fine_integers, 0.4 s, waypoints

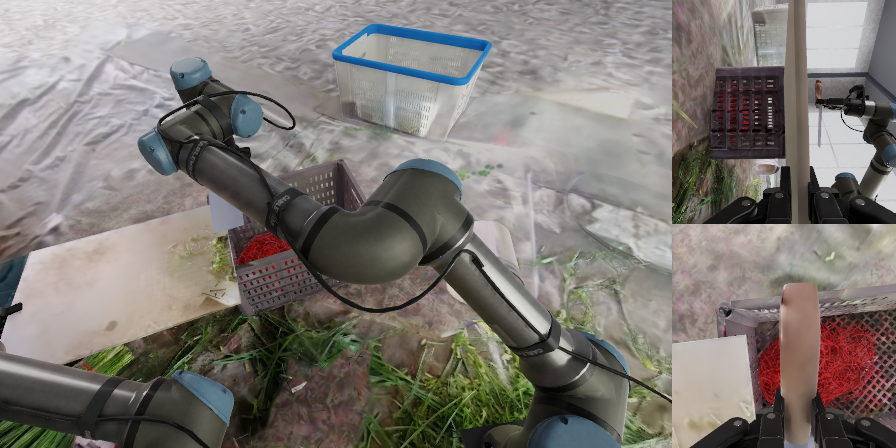R 715 230 397, 17 2 -99, 13 -99 0, 22. L 460 775 266, 42 -91 0, 0 0 100, 14. Camera 15 7 966, 64 -5 -76, -13 -99 -4
71481,22969,39651,-31127,-1969,-2667,2207,45951,77465,26604,15442,3416,3459,1395

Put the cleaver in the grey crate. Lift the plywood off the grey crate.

72303,19261,27930,-30670,-1713,-2505,2,45951,77464,26569,15439,3421,3459,30
